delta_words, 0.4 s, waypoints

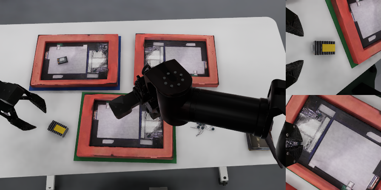R 41 824 286, 0 100 0, -50 0 86, 8. L -326 818 258, 42 88 -20, -43 0 -90, 53. Camera 859, 2 92 39, 100 -2 0

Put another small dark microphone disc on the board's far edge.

R left 3 down 2 away 2 tipaway 0 open 14 L right 0 tipaway 0 open 1
